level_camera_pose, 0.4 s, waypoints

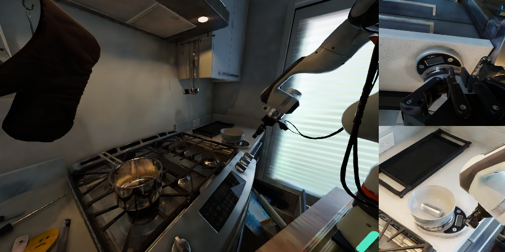R 456 316 825, -41 88 26, -54 0 -84, 19. Camera 426, 0 29 96, 100 0 0
R614579456459588526446500416019

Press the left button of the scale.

R602594465457586529444500417000
